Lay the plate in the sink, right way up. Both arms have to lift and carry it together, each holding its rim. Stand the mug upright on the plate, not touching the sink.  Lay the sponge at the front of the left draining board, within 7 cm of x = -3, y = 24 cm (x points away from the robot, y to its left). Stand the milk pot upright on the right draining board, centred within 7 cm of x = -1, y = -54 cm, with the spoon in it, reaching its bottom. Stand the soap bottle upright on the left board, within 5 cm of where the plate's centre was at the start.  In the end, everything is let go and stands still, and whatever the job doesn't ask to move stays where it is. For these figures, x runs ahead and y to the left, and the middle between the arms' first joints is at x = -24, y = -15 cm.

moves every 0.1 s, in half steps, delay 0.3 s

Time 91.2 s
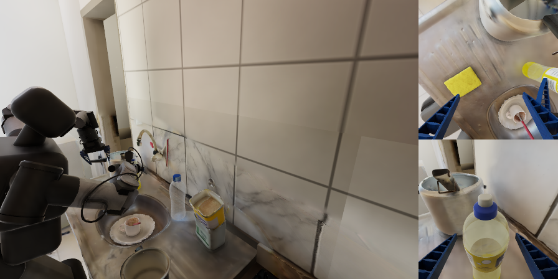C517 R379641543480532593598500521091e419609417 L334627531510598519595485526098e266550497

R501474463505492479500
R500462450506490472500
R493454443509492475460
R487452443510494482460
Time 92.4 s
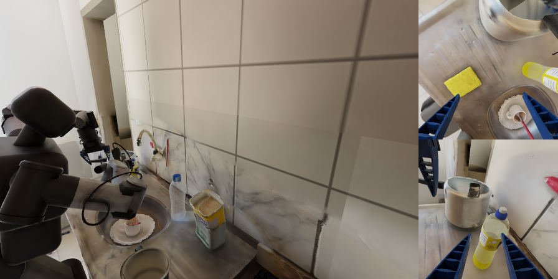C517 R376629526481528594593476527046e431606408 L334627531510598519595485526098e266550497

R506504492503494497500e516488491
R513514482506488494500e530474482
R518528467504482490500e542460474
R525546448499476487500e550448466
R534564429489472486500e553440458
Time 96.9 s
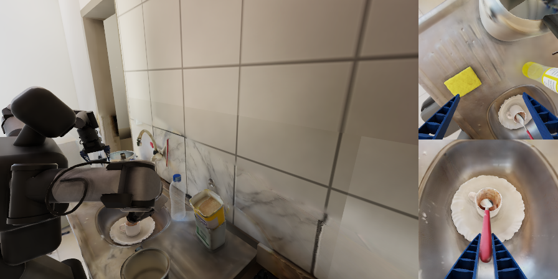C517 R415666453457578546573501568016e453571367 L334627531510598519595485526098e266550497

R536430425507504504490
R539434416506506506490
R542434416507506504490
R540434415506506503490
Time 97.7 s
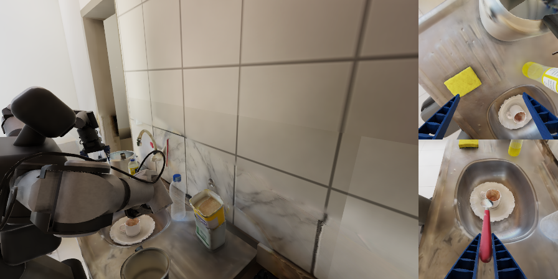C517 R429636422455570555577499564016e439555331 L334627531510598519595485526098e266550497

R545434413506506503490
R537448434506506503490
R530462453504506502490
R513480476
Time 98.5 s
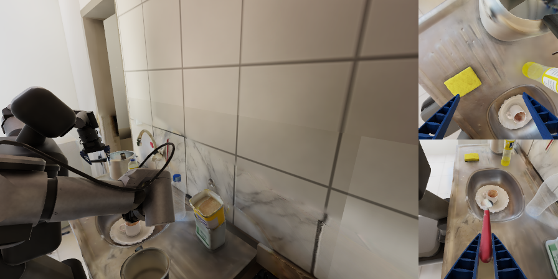C517 R441618398455565562580499559016e422546318 L334627531510598519595485526098e266550497

R598528304454528472490e438456481
R602518262444532470490e427446484
R549500368469518485490e460470496
R509498472494504497490
hold
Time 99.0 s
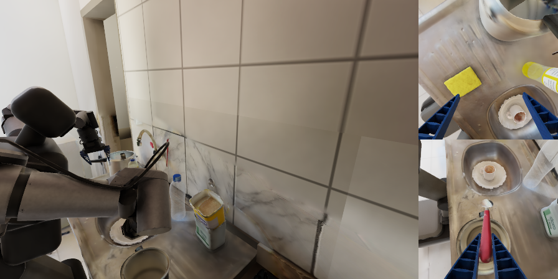C517 R455622368474584548588500548016e417543316 L334627531510598519595485526098e266550497

hold
hold
hold
R499512499
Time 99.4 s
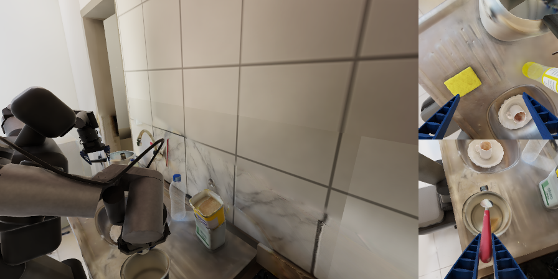C517 R456621364476585546589500546016e413540316 L334627531510598519595485526098e266550497

R499524499
R497530500
R497528500
R497528500
R497530500
R497532500
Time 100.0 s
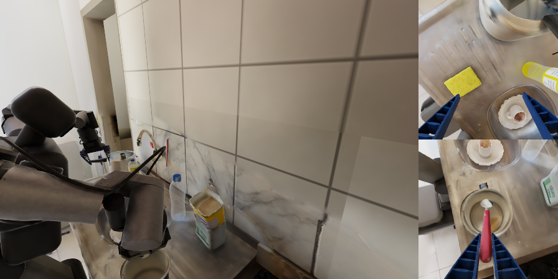C517 R456626364476585546589500546016e414541316 L334627531510598519595485526098e266550497

R497530500
R497528500
R497528500
R497530500
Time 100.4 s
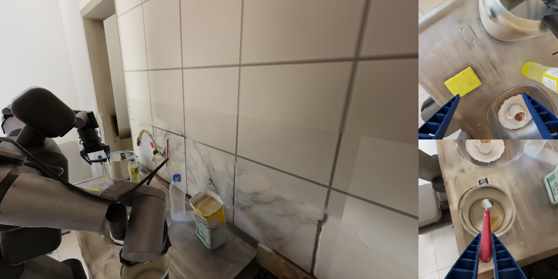C517 R456632364477585546589500546016e416542316 L334627531510598519595485526098e266550497

R499530501
R499530501
R499530499
R499530499
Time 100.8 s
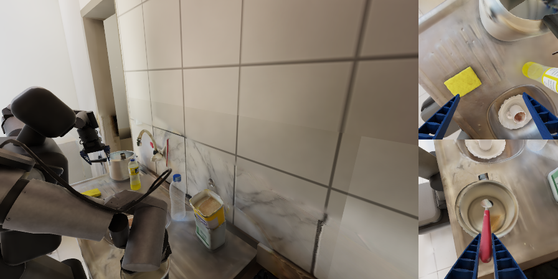C517 R456638364476585546589500546016e418543317 L334627531510598519595485526098e266550497

R499528499
R499524499
R500522497
R500518500e514496512
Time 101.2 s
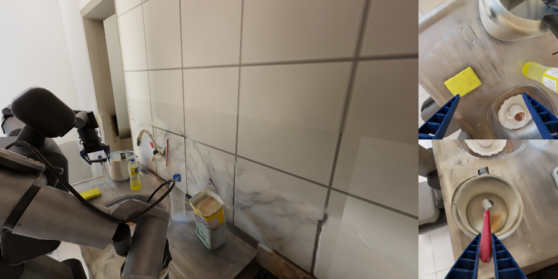C517 R456644364476585546589500546016e421545318 L334627531510598519595485526098e266550497

R500516500e514496512
R500514497
R501510499
R500506500499500501525
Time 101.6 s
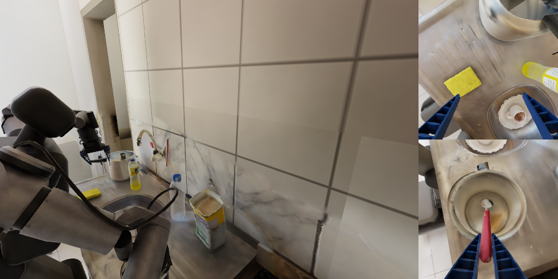C517 R456648363476585546589500546016e423545319 L334627531510598519595485526098e266550497

R500502500499500501525
R500500500499500499519
hold
hold
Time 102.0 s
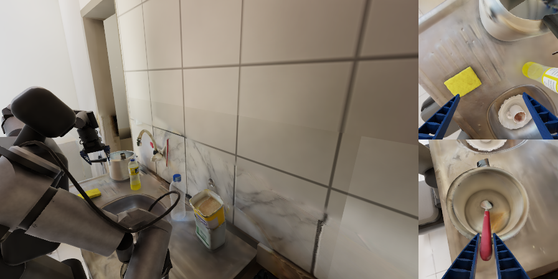C517 R456649363476585546589501546036e424546319 L334627531510598519595485526098e266550497

hold
hold
R504482493
R509464483
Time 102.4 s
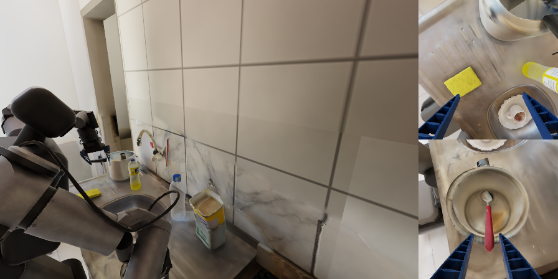C517 R456649363476586546589500546039e423545319 L334627531510598519595485526098e266550497

R516434474500500500540
R519412471501500499540
R523400475502502496540
R517398481500502497528
R513420488500500497515
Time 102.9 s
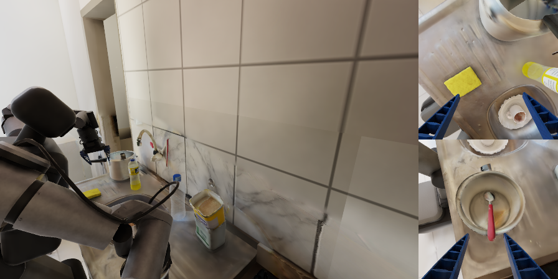C517 R457637359475585546589501546072e420542318 L334627531510598519595485526098e266550497

R512444492500500497505
R507472496e498486507
R504490499e501490507
hold
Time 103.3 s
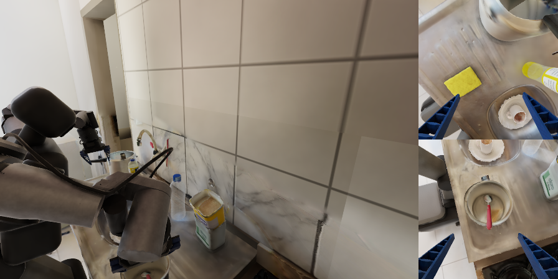C517 R460620356476585546589501546100e415539318 L334627531510598519595485526098e266550497

hold
hold
hold
hold
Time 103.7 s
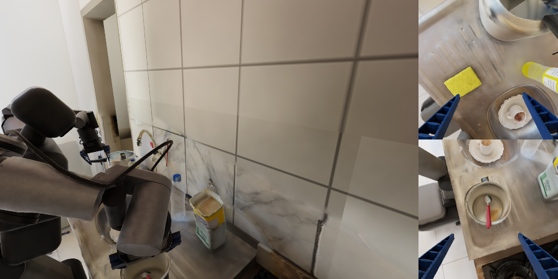C517 R460619355476586546589501546100e415538318 L334627531510598519595485526098e266550497

hold
hold
hold
hold
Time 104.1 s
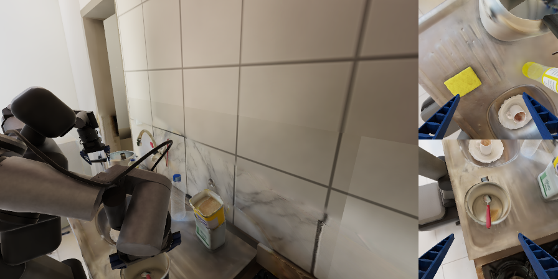C517 R460619355476586546589500546100e415538318 L334627531510598519595485526098e266550497

hold
hold
hold
hold
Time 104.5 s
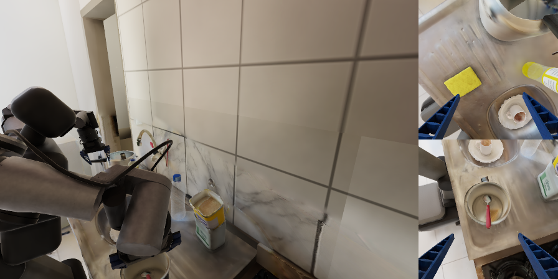C517 R460619355476586546589500546100e415538318 L334627531510598519595485526098e266550497

done
